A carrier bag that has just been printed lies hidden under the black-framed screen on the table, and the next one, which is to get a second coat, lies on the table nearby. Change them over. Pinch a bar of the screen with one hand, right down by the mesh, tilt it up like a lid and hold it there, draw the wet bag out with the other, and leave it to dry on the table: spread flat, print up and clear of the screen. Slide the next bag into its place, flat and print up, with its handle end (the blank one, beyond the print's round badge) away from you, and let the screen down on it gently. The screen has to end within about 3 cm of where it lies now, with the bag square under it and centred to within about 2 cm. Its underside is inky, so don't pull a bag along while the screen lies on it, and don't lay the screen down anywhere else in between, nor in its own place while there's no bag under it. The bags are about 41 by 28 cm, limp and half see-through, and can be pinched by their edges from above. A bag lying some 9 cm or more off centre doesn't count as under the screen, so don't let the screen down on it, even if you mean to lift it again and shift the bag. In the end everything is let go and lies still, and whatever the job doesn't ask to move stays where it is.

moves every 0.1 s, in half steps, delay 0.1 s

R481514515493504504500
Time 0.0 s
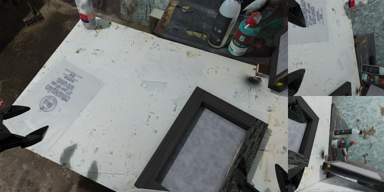C562 R587663285521528594598501478093e553636141 L416662317552556564577502436092e415645201

R461528528487510505500
R430534554481514509500e515556564
R411546566476516512500e507576599
R395542578477514514500
R396546580475518514500
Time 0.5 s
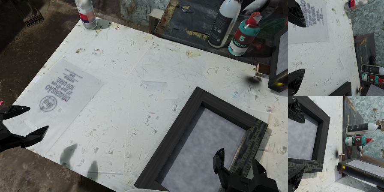C562 R575676293530547583594501465093e553646156 L416662317552556564577502436092e415645201

R398546582475518514500e463554655
R398548582475518514500e525542656
R401556569472518513500
R396562557470518511500
R389562537481508507500e521500598
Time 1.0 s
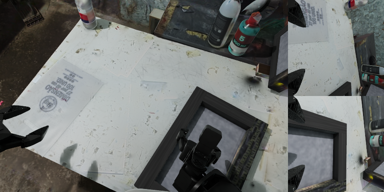C562 R550691309537571560584502446093e548658190 L416662317552556564577502436092e415645201

R394560519e510498551
R415552496
R440536488
R470516495
R489506498
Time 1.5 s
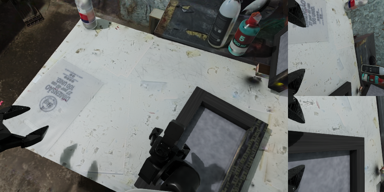C562 R529703311537575556583500445093e549658202 L416662317552556564577502436092e415645201

hold
hold
hold
R500520502502502500500
R501542504
R500552498500500498493
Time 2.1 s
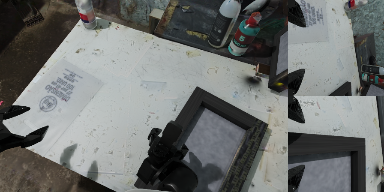C562 R529705312537574556583501444093e549658203 L416662317552556564577502436092e415645201

R499548496498500499493e519500512
R497544497498500500491e525500517
R502536501500500498495
R500520500500498498460
R500506500500498500460
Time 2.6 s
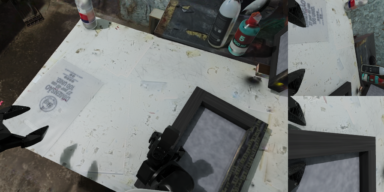C562 R529716312538574555583500444081e551658204 L416662317552556564577502436092e415645201

R500500502500500500460
R500506498498500500460
R499506496498500500460
R499506496498500500460
R499506496498500500460
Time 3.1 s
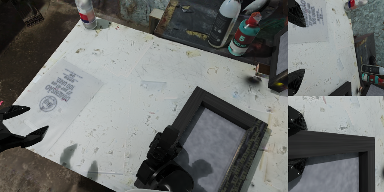C562 R529715312538574556583500444056e552658204 L416662317552556564577502436092e415645200

R499506496
R499506496
R499506496
R499506496
R499506496
R499506496
R499506496
R499506496
R501484496504500507490 L515510492500510502500
R503464493508500515490 L531518484499520504500
R507428494516500523490 L553536471497534505489
R511404495521500530490e560500459 L570544465497544507489e452462481
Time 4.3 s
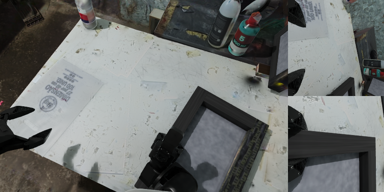C562 R529711311533574558583507444056e555658201 L420664314557557559570504428092e413644200

R520388491524500533490e570494448 L577552459496548507483e441456485
R528382487527502535490 L578556455494550510488
R539382481527502537490 L580556454494550510486
R545384475527502537490 L580552456496550509490
R555392471527502537490 L580550456496550509486e453484538
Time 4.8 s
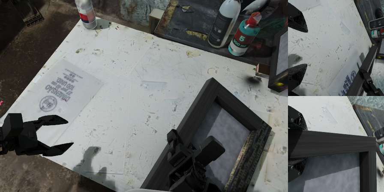C562 R535685307511568573575543449056e571655186 L440676305572563529533506406071e403637200

R560396465527502535490 L580552456496552509490e456486548
R566404460525502535490 L578552457496552509486
R572410456524502533490 L581550458496552507490
R579420450524502533490 L581548458496550507486
R582428446524502533490 L581548458498550509490
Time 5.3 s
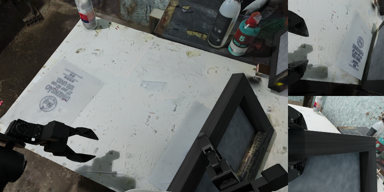C562 R550661298491550586555575463056e588640162 L459689294572569495488504401052e394636214

R578444449519502528490e537384403 L579546459498552509486
R571458452516502523490e511396417 L579544459498552509490
R557472464512502516490 L582544458497544507489
R541484474509502510490 L588542454497536505493
R522492487 L601542447499520502500e537530536
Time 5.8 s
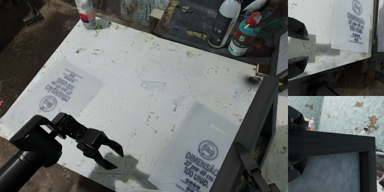C562 R565649287481531593534591476056e596617143 L479700284558574466449501414035e395640233

R511500495 L612542443500506500500e547536509
R504500499 L610542437
L605540440
L578536455
L556532466
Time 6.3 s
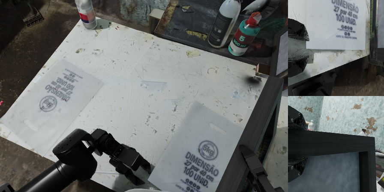C562 R567648286481530593533592477056e595614140 L504712271555575463445500417033e406648235

L527520483
L511506493
hold
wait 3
L502502501
L503504503498502500500
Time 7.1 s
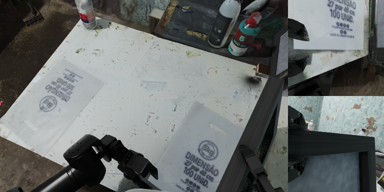C562 R567648286481530594533591477056e595614140 L509715268556574463444500417033e410650235

L503504503
L503506503
L500506500
L500506498
L500500500
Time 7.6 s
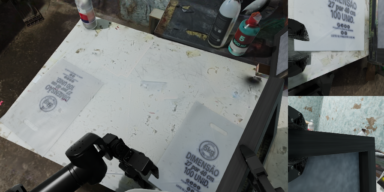C562 R567648286481530594533591477056e595614140 L510716269555574462444500417033e411651236

hold
hold
hold
L500500498500500500467
L500500500500500500467
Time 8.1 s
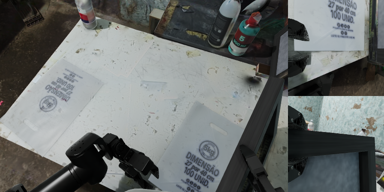C562 R567648286481530594533591477056e595614140 L510716269555574462444500417028e411651236

L500502498500500500477
L498502499500500500492
L498502500500500500492
L500502500500500500492
L500488500
L498474500
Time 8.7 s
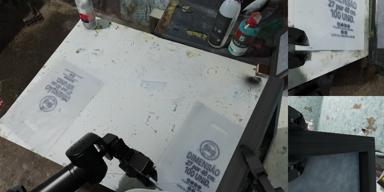C562 R567648286481530594533591477056e595614140 L510716269555574462444499417008e411651236

L500476500
L500490502
hold
hold
hold
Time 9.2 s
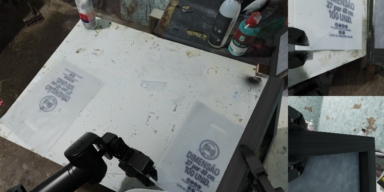C562 R567648286481530594533591477056e595614140 L510713269555574462444500417008e411651236

hold
L504496516500492500492
L508496533500482500492
L514496558501466498492
L518496574501456498492
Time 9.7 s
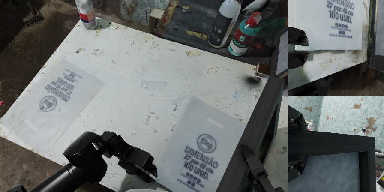C562 R567648286481530594533591477056e595614140 L510713272557574465449499414008e411651235

L520496584500452500492
L523496587500450498492
L523494589501448498492
L521494590501448498492
L523492587500450498492
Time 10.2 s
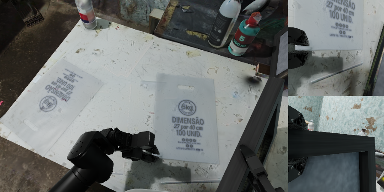C562 R567648286481530594533591477056e595614140 L514713296566575496495500400008e422655230

L521494590500450498492e555514507
L524494591501450498492e553512516
L523494589501450498492
L525494589500450498492
L525494595500450498492e581504528
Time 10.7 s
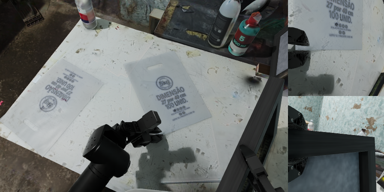C562 R567648286481530594533591477056e595614140 L518713319561575527540500408008e438658232

L527492607501450498492e570498553
L527492613501450498492
L530494618500454498492
L528494625500456500492
L529492629502462500492
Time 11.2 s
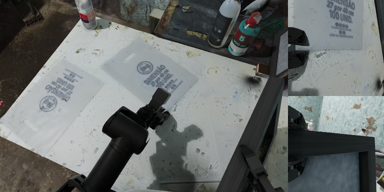C562 R567648286481530594533591477056e595614140 L524713346544574551576499436008e454657246

L531492628502466500492
L530500618500472502492
L530508608500476502492
L522508577500484502492
L512506551499490502492
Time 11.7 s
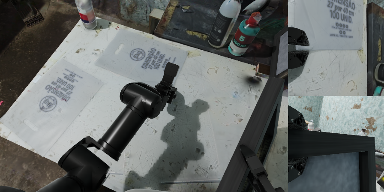C562 R567648286481530594533591477056e595614140 L531714375528574561591499459008e463645271

L507502523
L502496510
L504498501
L504496501
L504496501
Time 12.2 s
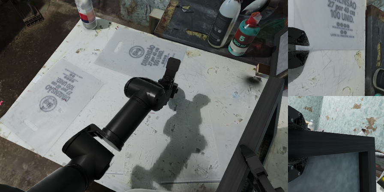C562 R567648286481530594533591477056e595614140 L531715379526575562592500462008e466640278

L504496501
L504496499
hold
hold
hold
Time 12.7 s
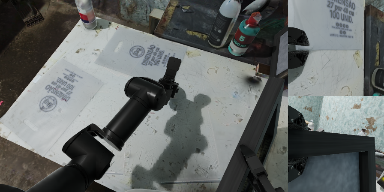C562 R567648286481530594533591477056e595614140 L532714380526574562592500462009e466640278

hold
L500502498500500500520
L500502498500500500520
L500502500500500500517
L500500502502500500507
hold
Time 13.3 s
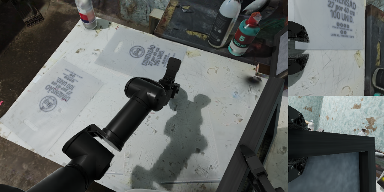C562 R567648286481530594533591477056e595614140 L532714379526574562592500462026e466640277

hold
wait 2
L490478492498500500505
L482454484498500500505
L438462488495502503500
L396484488489506507500e410512509
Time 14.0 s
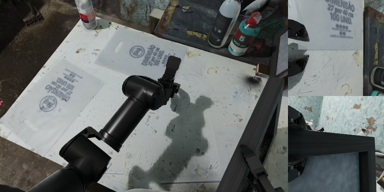C562 R567648286481530594533591477056e595614140 L529709377526575560592499461031e462642276

L368498490488506509500e395506515
L365498493490506511500
L374498487487506507500
L372498489488506509500
L371496492488506509500
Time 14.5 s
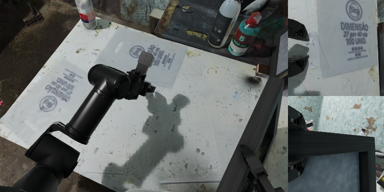C562 R567648286481530594533591477056e595614140 L500709372525584548589500455032e440643278

L372498487488506509500
L370498488488504509500
L370500488488506509500
L370498488488506509500
L369500484486506511500
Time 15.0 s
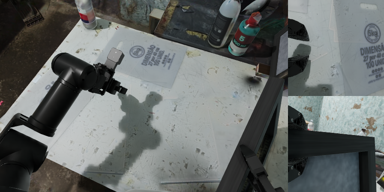C562 R567648286481530594533591477056e595614140 L469709368522590536586499449032e420636280

L384512488490504509500
L396522496493504506500e440456500
L421530496495502505500e458470498
L436532499
L473518500
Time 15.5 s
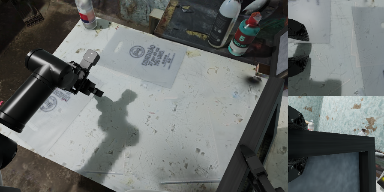C562 R567648286481530594533591477056e595614140 L445713366519594529584500446032e406627280

L487508497
hold
hold
hold
hold
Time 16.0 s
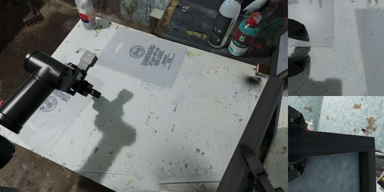C562 R567648286481530594533591477056e595614140 L443715366518594529584500446032e406626280

hold
hold
hold
L496500501
L494502501
L492504500
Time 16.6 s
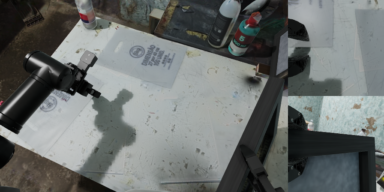C562 R567648286481530594533591477056e595614140 L442715366518594529584500446032e405626280

L491506498
L491506498
L491506498
L494506499
L496508499
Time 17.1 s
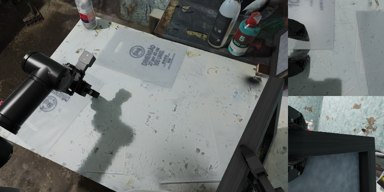C562 R567648286481530594533591477056e595614140 L440715366518594529584500446032e405626280

L500508498
L502506500
L501508498
L503510497
L503510495
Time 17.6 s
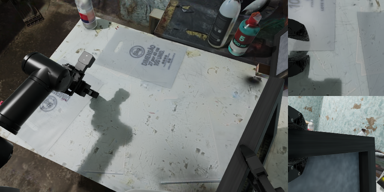C562 R567648286481530594533591477056e595614140 L440716367518594530584501446032e405626280

L500500500500500500500
hold
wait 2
L500502498500500500468
L500502500500500500468
L500502498500500500477
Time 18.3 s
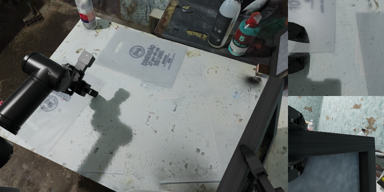C562 R567648286481530594533591477056e595614140 L440716367518594530584501446016e405626280

L499504496498500500492
L500502498498500500492
L500502498500500500492
L501488498
L501474498
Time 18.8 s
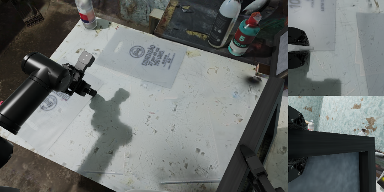C562 R567648286481530594533591477056e595614140 L440716367518594530584501446009e405626280

L499476504
L498484511
L500492508
L500492508
L500492508
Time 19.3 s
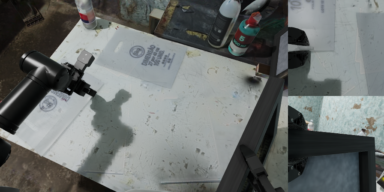C562 R567648286481530594533591477056e595614140 L440714366518594529584501446009e404626279

L499494506
L501496504
L501498504
hold
hold
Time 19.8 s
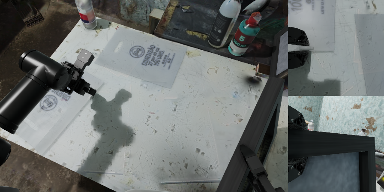C562 R567648286481530594533591477056e595614140 L440713367518594530584501446009e404625280

hold
hold
hold
L514500482500508500492
L527498467500518500492
L540500433498532500492
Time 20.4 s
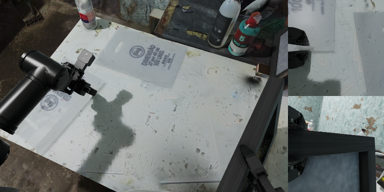C562 R567648286481530594533591477056e595614140 L442713365520593530582501443009e402625279

L547502411499540502492
L547504394499548502492
L545504387498550500492
L533506387499550502492
L529506390499552502492
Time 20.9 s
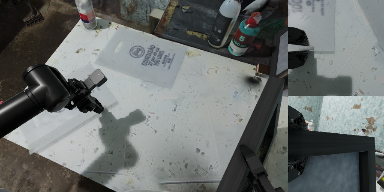C562 R567648286481530594533591477056e595614140 L453712343529593520555501416009e392619272

L526506393498552500492
L523504396498550500492
L519506399499550502492
L522504402498552500492e482482484
L525504406498550500492e487490487
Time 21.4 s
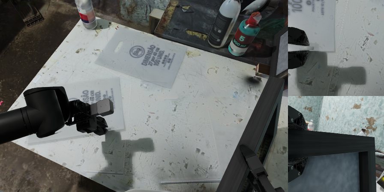C562 R567648286481530594533591477056e595614140 L461712319535594505511502401009e384610268

L523504408498548500492
L526502410498550500492
L525502414498550500492
L530500419498550500492
L529500421498548500492
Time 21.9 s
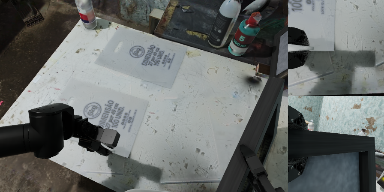C562 R567648286481530594533591477056e595614140 L467713297533594489466501406009e383609267

L535500424500550498492
L536500428500550498492
L538500433498550499492
L539500439498548499492
L540500451500548498492
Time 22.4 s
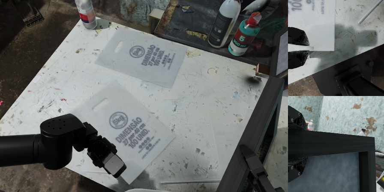C562 R567648286481530594533591477056e595614140 L474713279524594475428500431009e386614268

L541500457500550498492e534550506
L544500469500550498492e544554510
L547500474500548498492
L549500490500548498492
L552500496500548498492
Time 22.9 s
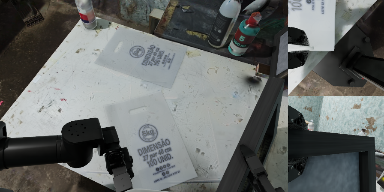C562 R567648286481530594533591477056e595614140 L484713270511594466404500470009e397626272

L556500511502548500492
L561498516500548500492
L567498529500548498492
L568500537501550498492
L571504547502548500492
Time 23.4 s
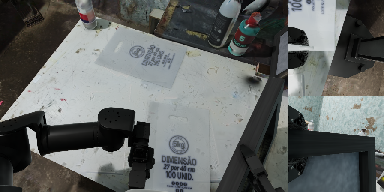C562 R567648286481530594533591477056e595614140 L496713272497593464401501511009e416633281

L576506550500548500492
L566508546500542500492
L557510540502536500492e617466534
L537506526500524500492e582466526
L522502522502516501492
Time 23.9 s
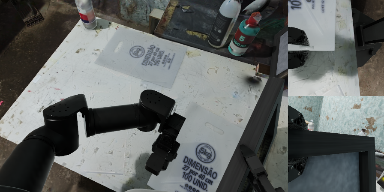C562 R567648286481530594533591477056e595614140 L512715283483594469414502551009e447631291

L511502510502506501492
L506500501
hold
hold
hold
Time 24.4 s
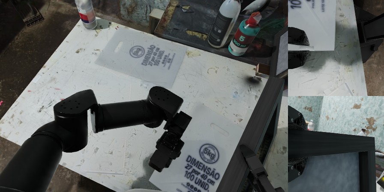C562 R567648286481530594533591477056e595614140 L514715285481594471416500555009e453628292

L501500498498500500519
L501500498498500500519
L502500500500500500516
L502498500500500500507
hold
hold
